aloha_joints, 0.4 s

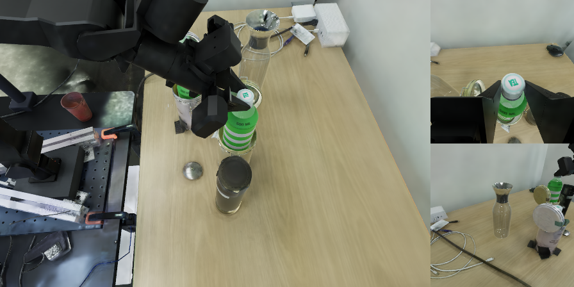R joints 4 95 84 -25 8 5, 487 13 286, 81 -7 -58, -8 -100 1, 27. Camera 417 -244 616, 4 46 -89, 100 -7 1
[0.074, 1.659, 1.466, -0.437, 0.133, 0.087, 0.32]

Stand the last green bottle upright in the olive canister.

[0.078, 1.658, 1.368, -0.336, 0.142, 0.096, 0.00]
